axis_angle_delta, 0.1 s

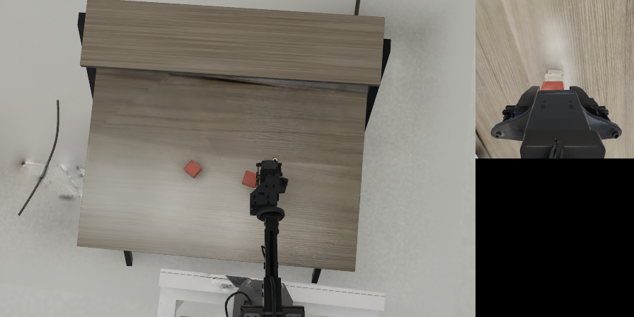R 291 25 106, 2 -1 -100, -98 19 -2, 38. Camera 177 73 1303, 13 2 -99, 12 -99 0

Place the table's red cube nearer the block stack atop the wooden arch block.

position: 0.0 0.0 -0.1; rotation: 0.07 1.00 0.02 0.6; gripper: 3.9
